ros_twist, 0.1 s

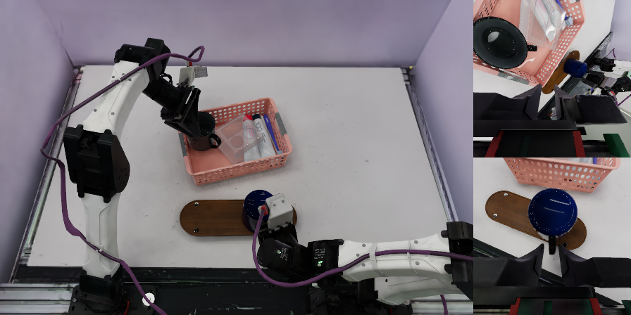R 149 -71 75, 79 31 -53, 37 -93 1, 35. L 383 117 174, -6 -63 -77, -46 -67 59, 28. Camera -167 0 952, 52 1 -86, 0 -100 -1

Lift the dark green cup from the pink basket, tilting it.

right_twist: {linear: {x: -0.054, y: -0.021, z: 0.122}, angular: {x: 0.04, y: 0.00, z: -0.02}}
right_gripper: {position: 0.036}
left_twist: {linear: {x: 0.031, y: -0.003, z: 0.006}, angular: {x: 0.12, y: -0.46, z: -0.47}}
left_gripper: {position: 0.028}
